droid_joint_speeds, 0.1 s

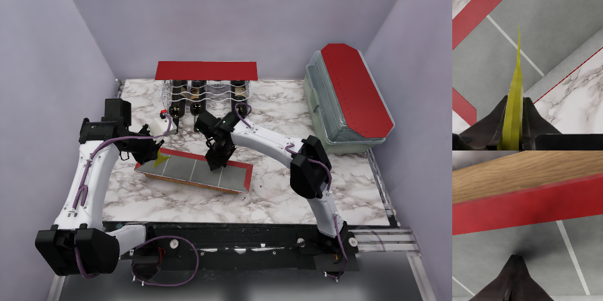R joints 52 125 110 -65 1 84, 254 82 82, 8 13 -99, -53 -84 -15, 0. L joints 1 71 69 -66 26 53, 251 269 187, 35 -42 -84, -82 -57 -6, 7. Camera -110 43 852, 49 -1 -87, -1 -100 0

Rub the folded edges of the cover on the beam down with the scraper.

[0.00, -0.02, -0.01, 0.00, 0.01, 0.05, 1.00, 0.32, -0.45, -0.23, -0.38, 0.10, 0.32, 1.00]
